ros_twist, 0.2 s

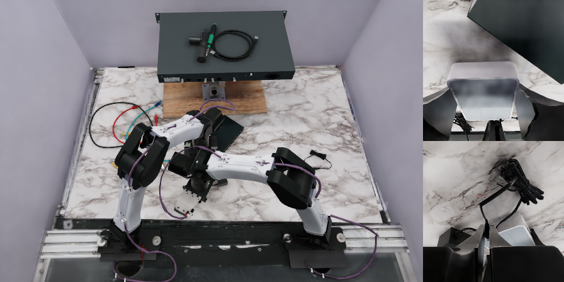R 187 63 35, 0 10 -99, 45 89 9, 7. L 281 69 14, 6 1 -100, 0 -100 -1, 70. Camera -156 40 965, 49 -1 -87, -2 -100 0

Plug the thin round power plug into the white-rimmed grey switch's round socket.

right_twist: {linear: {x: 0.007, y: -0.006, z: 0.036}, angular: {x: -0.01, y: 0.02, z: -0.01}}
right_gripper: {position: 0.000}
left_twist: {linear: {x: 0.011, y: 0.011, z: 0.002}, angular: {x: 0.01, y: 0.00, z: -0.02}}
left_gripper: {position: 0.059}
